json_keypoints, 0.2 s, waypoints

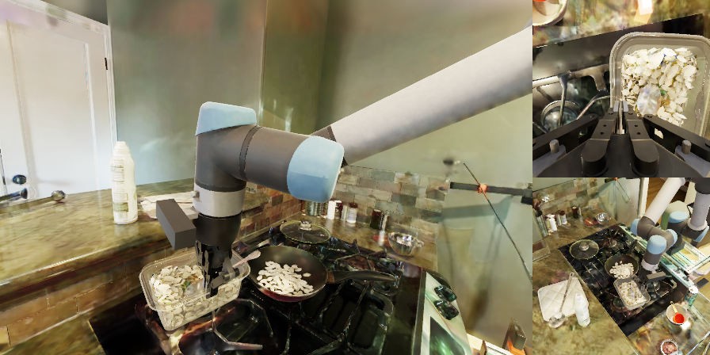R 529 270 152, 15 -4 -99, 97 -21 15, 3. Camera 258 483 414, 60 -78 -19, -78 -62 7
{"arm": {"points": [510.9, 275.1, 270.4, 517.4, 272.7, 150.0, 539.9, 267.8, 153.6]}}

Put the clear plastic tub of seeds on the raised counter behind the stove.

{"arm": {"points": [542.1, 185.5, 380.2, 551.3, 183.1, 260.1, 570.8, 179.1, 263.4]}}
